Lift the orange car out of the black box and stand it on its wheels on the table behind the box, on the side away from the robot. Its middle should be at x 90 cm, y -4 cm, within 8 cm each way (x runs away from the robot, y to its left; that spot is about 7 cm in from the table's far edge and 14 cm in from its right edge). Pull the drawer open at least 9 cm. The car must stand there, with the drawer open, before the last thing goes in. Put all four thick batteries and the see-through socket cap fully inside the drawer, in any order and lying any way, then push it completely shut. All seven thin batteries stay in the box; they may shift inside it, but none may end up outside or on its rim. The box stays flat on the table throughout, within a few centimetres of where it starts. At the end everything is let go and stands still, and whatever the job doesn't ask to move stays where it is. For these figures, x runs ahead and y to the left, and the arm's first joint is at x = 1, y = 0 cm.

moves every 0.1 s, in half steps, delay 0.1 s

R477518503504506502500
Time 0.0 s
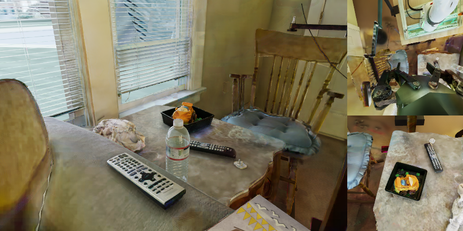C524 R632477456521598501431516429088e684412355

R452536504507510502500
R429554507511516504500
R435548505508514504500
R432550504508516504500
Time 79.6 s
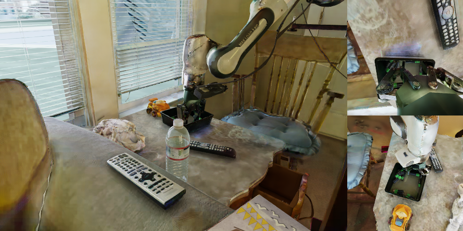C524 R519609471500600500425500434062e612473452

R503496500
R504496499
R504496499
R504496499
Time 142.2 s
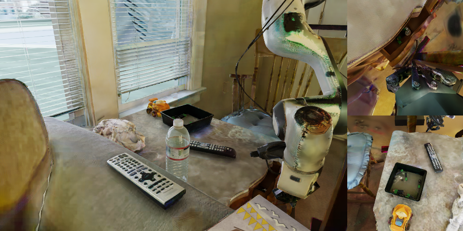C524 R590634389518593533596476513000e591476434

R449490535519486515500
R452492532517486515500
R458492525515492513500
R460492523513494513500
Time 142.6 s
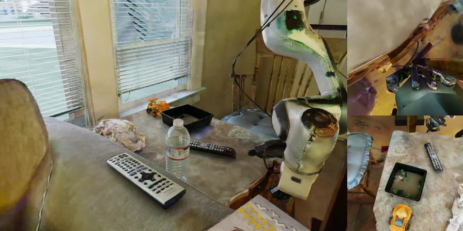C524 R586633392512592538596479519000e590474432

R460492523514494512500
R460494523514494512500
R460494523511496511500
R460494523510498510500
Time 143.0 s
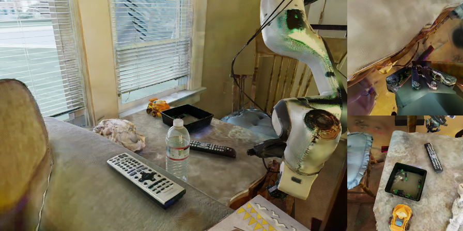C524 R585633394509591541595480522000e589474431

R463494521509500508500
R465494517509500508500
R468494514509500508500
R471496512508500507500
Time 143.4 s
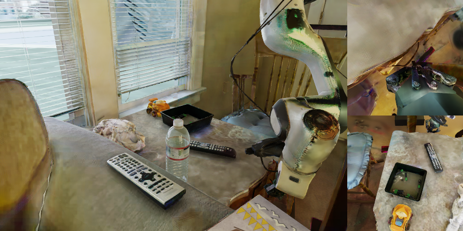C524 R583633395508591541596481522000e589473430

R473496511508500507500
R473496511508500507500
R475496510506500508500
R481496505505500506500
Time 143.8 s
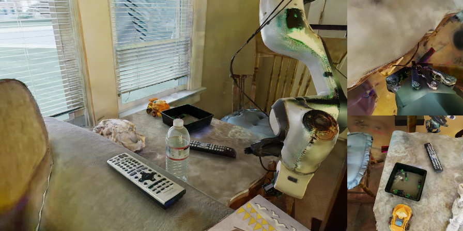C524 R582633396507590543596482522000e588473429

R487496503
R487496503
R488496504
R488496504
